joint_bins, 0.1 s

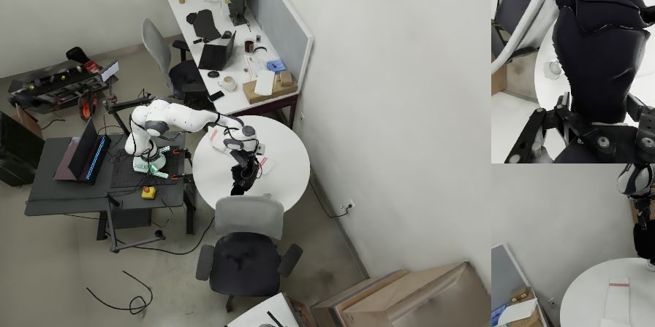R joints -18 22 5 -98 -8 123 -42, 649 -173 404, 3 -9 -100, -55 83 -9, 78. Camera 574 -957 1971, 3 45 -89, 100 -6 0

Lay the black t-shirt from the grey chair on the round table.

129 130 128 123 125 136 127 111
